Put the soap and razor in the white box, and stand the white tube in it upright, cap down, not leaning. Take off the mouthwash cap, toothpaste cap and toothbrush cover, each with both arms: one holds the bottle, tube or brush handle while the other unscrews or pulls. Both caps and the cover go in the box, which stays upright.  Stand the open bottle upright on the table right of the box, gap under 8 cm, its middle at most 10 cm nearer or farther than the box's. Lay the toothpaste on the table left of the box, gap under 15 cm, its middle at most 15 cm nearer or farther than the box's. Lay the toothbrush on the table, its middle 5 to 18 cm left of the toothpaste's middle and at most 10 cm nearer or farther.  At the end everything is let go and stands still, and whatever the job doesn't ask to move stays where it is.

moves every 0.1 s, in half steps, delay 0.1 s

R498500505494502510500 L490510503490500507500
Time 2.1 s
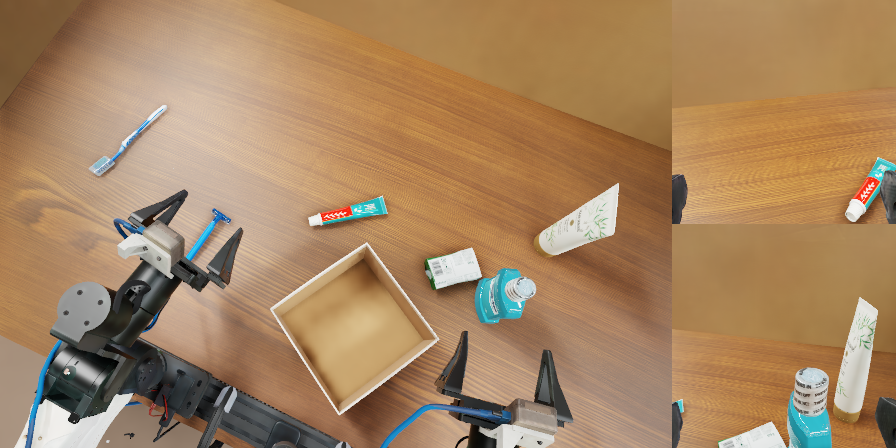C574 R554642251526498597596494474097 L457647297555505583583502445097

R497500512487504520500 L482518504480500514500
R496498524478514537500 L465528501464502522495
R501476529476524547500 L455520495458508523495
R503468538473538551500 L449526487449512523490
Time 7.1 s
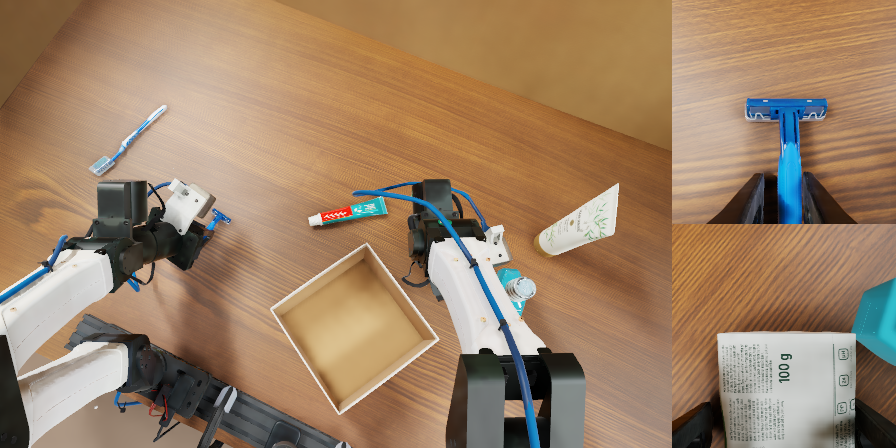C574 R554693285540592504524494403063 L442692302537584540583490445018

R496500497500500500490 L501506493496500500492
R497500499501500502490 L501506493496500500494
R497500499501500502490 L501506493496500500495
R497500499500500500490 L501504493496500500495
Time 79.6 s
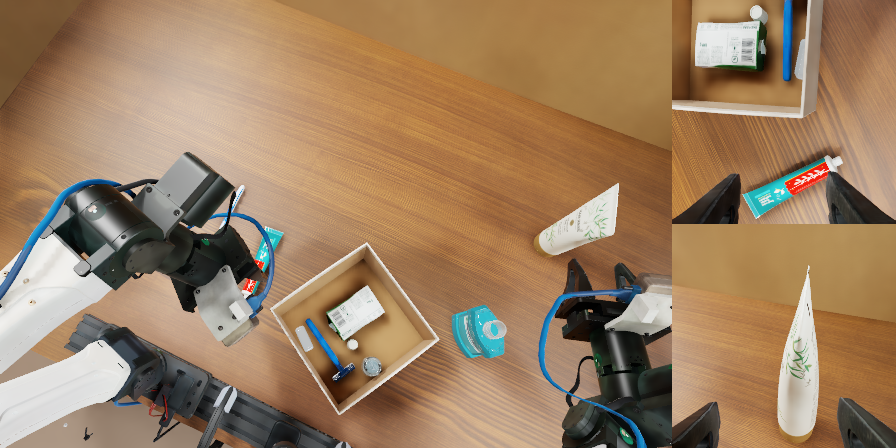C574 R591648277515530594599499485059 L471655271542589484425525439044

R517480512504508500500
R511474513505504496500
R508474512506502495500
R508474512505502493500
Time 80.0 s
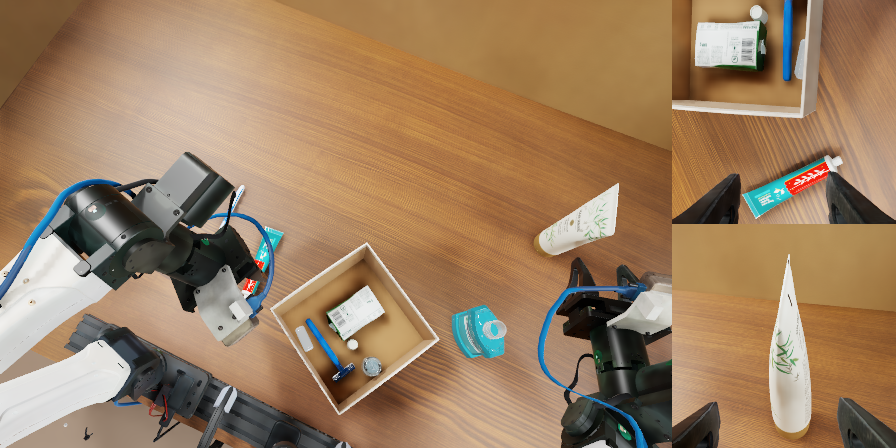C574 R592649278518531593598501481059 L471655271542589484425525439044

R508474512506502495500
R507476510505500496500
R505482506
R504490503
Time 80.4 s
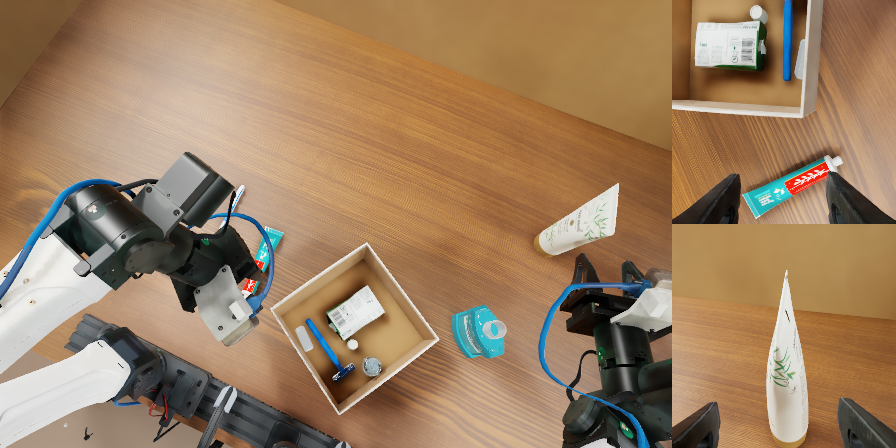C574 R593647279519529594598500480059 L471655271542589484425525439044

hold
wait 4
R502508523496500500500
R505512547490502503500
R509520569487504502500
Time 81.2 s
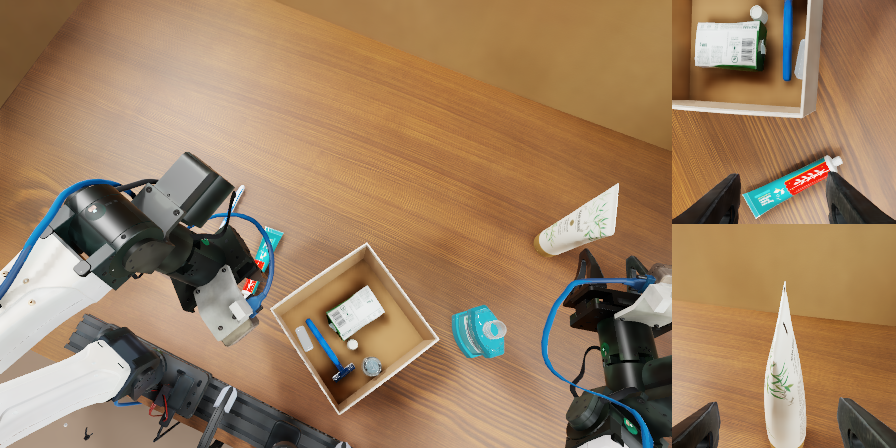C574 R594646283518530594598500481059 L471655271542589484425525439044

R515524577489506501500
R520524568493508499500
R519524557494508501500
R517514536498508501500
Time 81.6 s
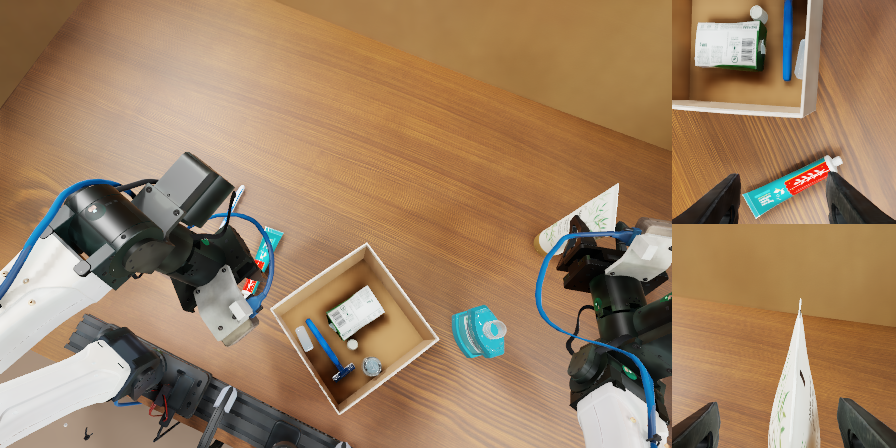C574 R595650294517534592598499482059 L471655271542589484425525439044

R515506522500508500500
R511502508500506500495
R506502504500504500495
R504500503500502500490
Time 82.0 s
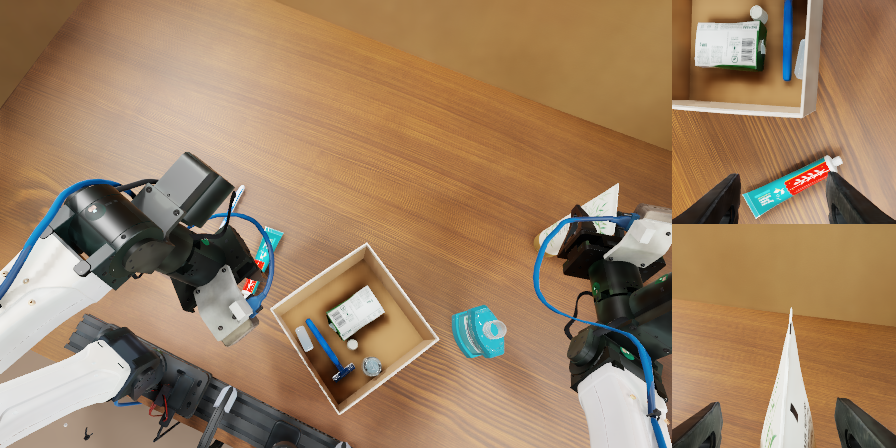C574 R597651298519535592598499479055 L471655271542589484425525439044

R503502501500502500490
R503500501500502500490
R501502502500502500490
R501502502500502500490
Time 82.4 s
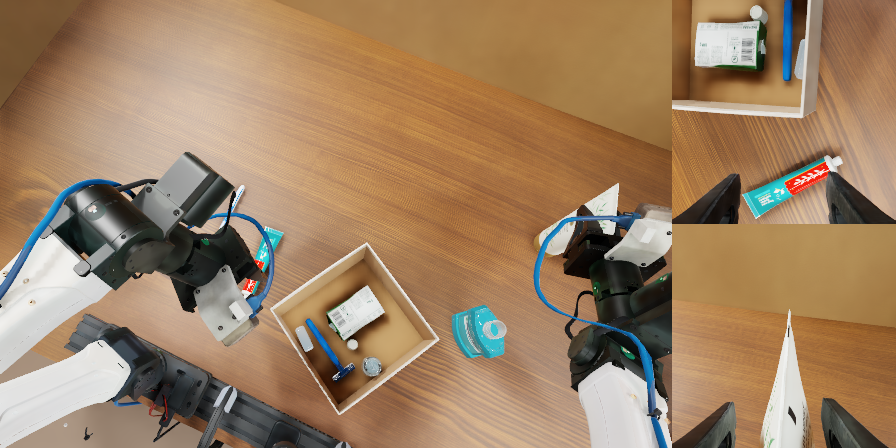C574 R597651298520535592598499479041 L471655271542589484425525439044

R500502500500502500490
R500500500500500500490
R500500500500500500490
R500500500500500500490
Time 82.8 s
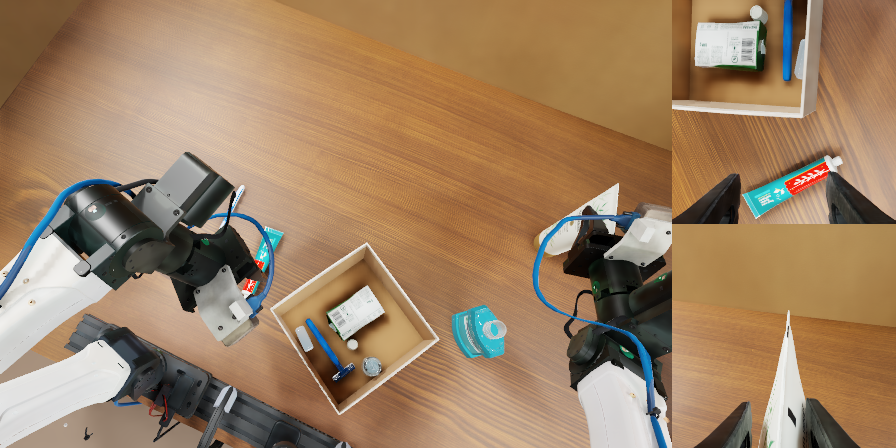C574 R597651298520535591598499479025 L471655271542589484425525439044

R500500500500500500490
R499500498500500500490
R497500499500500500490
R497500499500500500495
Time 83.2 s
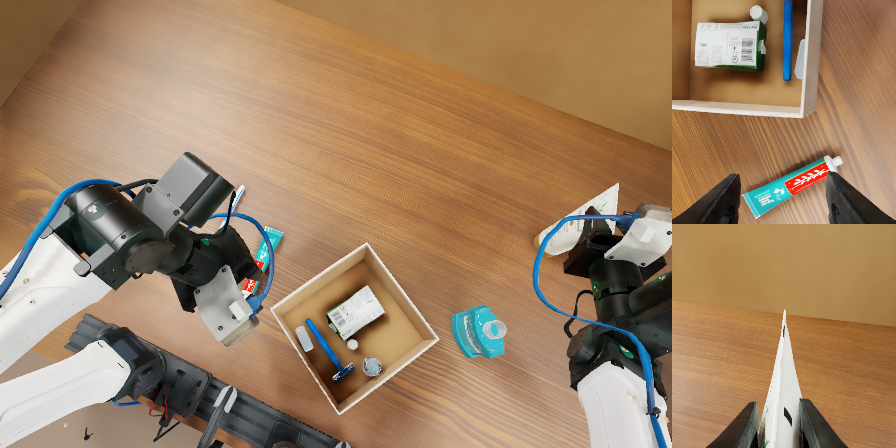C574 R597651298521535591598499478020 L471655271542589484425525439044

R499500498500500500495
R500466500504500498495
R500432500506500495505
R479390494507498497500
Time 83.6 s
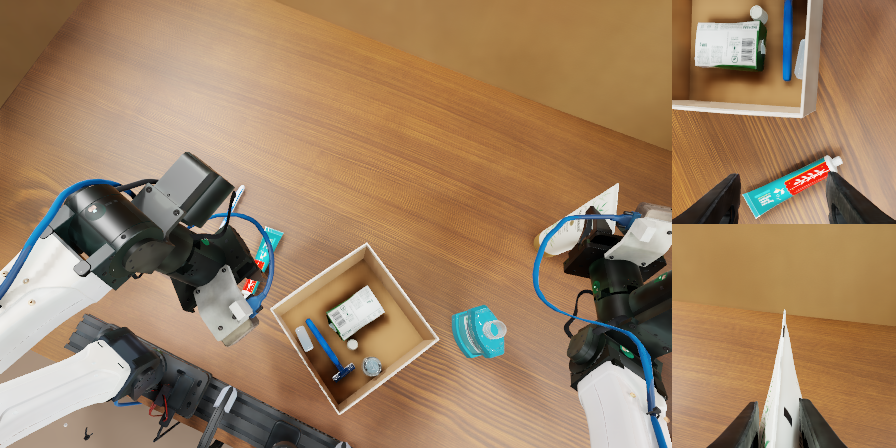C574 R597651298521536591598500478020 L471655271542589484425525439044

R459350489511494495500
R424338472514492493500
R404336458521490492500
R385356442520490495500
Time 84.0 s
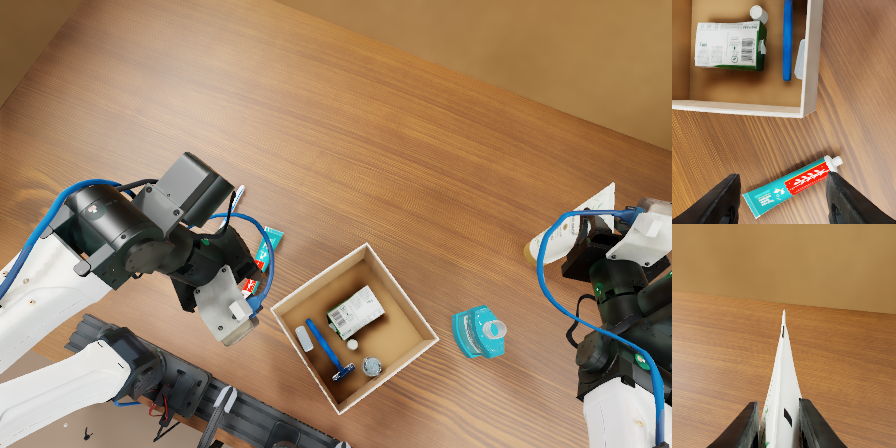C574 R589641294517542589598503480020 L471655271542589484425525439044

R377384435515490499500
R370418434510488502500
R368434439508488503500
R368440439509488500500
